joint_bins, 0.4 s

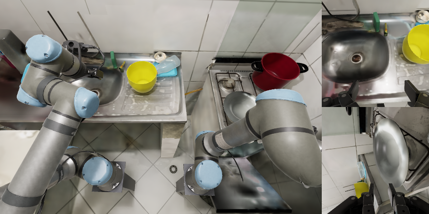R joints -7 -75 102 -52 -53 -66, 253 -592 871, 70 62 -35, -36 -12 -93, 30. L joints 71 -125 112 -100 -82 -17, 374 303 1053, 44 -1 -90, -1 -100 1, 88. Camera -100 -21 1642, 49 0 -87, 3 -100 2

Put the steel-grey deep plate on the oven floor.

121 149 127 112 123 122 87 128 128 128 128 128 128 255
